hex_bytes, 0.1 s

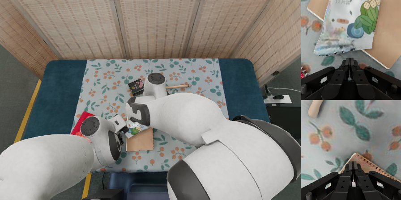R -20 840 295, -11 99 -8, 62 0 -78, 1. L -178 843 162, 11 99 8, 62 0 -79, 1. Camera 878, -1 91 41, 100 1 0

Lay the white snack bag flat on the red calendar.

800800800800800800FFB800800800800800800FF6
